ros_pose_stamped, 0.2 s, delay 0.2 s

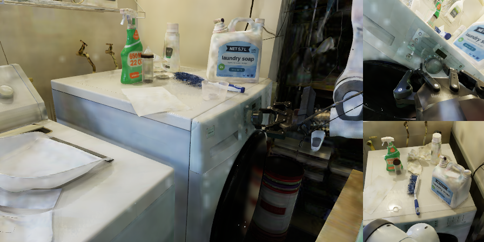R 440 -123 -80, 96 19 -18, 26 -78 57, 67. Camera 90 641 216, 64 -67 -37, -71 -70 4
pose: {position: {x: 0.4400, y: -0.1230, z: -0.0796}, orientation: {x: 0.706, y: 0.306, z: 0.624, w: 0.137}}
gripper: {position: 0.0673}

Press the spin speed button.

pose: {position: {x: 0.4018, y: -0.1400, z: -0.0736}, orientation: {x: 0.700, y: 0.319, z: 0.626, w: 0.128}}
gripper: {position: 0.0675}
